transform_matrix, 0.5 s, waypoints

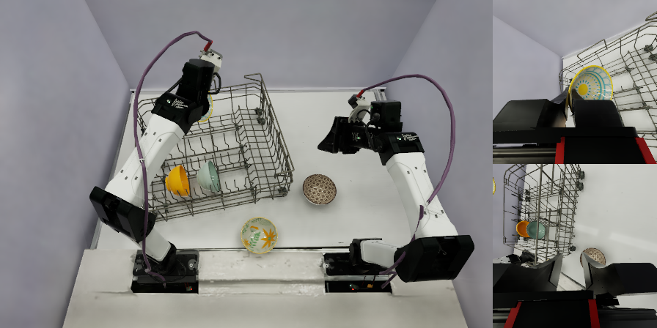R 300 -195 257, 59 54 -60, 29 -83 -47, 41. L 420 221 364, 88 24 -41, -2 -85 -53, 6. Camera -172 46 966, 50 0 -87, -1 -100 0
right matrix: 0.756 0.291 0.586 0.300 -0.101 -0.833 0.543 -0.195 0.646 -0.470 -0.601 0.257; gripper: 0.041
left matrix: 0.477 -0.020 0.879 0.420 -0.472 -0.849 0.237 0.221 0.742 -0.528 -0.414 0.364; gripper: 0.006

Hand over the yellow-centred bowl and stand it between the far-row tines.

right matrix: 0.860 0.276 0.429 0.257 0.035 -0.871 0.490 -0.253 0.509 -0.406 -0.759 0.193; gripper: 0.042
left matrix: 0.708 0.016 0.706 0.437 -0.581 -0.555 0.595 0.308 0.402 -0.831 -0.384 0.322; gripper: 0.000
